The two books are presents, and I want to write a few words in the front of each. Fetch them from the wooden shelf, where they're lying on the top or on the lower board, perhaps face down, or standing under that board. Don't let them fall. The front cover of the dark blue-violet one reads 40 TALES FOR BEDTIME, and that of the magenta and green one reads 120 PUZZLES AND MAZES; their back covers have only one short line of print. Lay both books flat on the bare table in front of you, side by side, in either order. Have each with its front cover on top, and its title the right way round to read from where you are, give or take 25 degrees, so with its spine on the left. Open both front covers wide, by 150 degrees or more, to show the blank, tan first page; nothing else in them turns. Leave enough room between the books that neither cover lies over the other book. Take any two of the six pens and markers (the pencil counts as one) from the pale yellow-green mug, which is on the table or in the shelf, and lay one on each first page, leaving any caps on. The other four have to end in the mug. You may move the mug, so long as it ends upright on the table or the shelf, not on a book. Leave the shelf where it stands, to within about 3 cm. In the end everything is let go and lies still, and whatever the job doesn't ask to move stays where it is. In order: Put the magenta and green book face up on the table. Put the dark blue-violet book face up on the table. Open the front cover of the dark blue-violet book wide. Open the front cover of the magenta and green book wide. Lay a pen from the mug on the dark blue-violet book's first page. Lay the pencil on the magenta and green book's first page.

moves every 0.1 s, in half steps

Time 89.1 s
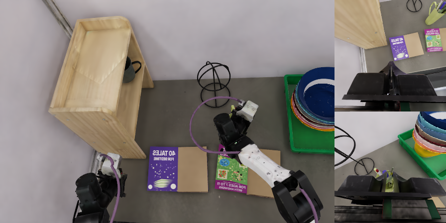C560 R539751378549530582583513446019 L426723310520555581597500476000

R493466517522478509500
R492466520516484509500
R494466521512488508500
R497468516510492507500
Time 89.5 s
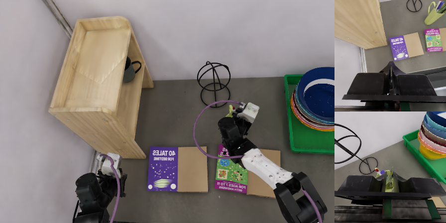C560 R537750378542528586587517453019 L426723310520555581597500476000

R502468513511496505500
R507466512509498505500
R507468511510500503500
R508468507508502502500
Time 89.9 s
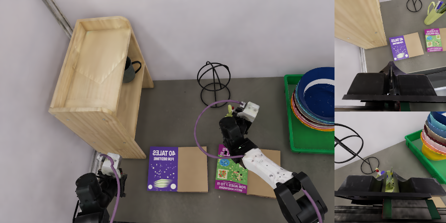C560 R536750379539528588588518455019 L426723310520555581597500476000

R505470504508502502500
R508470502508504502500
R506470502508504502500
R506472502508504502500
